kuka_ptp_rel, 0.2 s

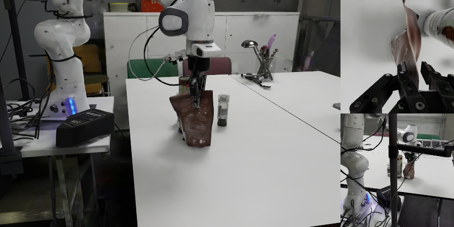R joints -28 15 -4 -124 3 138 -4, 476 -299 158, 0 0 -100, 50 87 0, 31. Camera 246 -1190 465, 14 92 -36, 99 -15 -1

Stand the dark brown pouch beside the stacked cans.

PTP_REL {A1 0.13, A2 -1.53, A3 -0.06, A4 -0.19, A5 -0.30, A6 -1.52, A7 0.33}
GRIP(61.0)
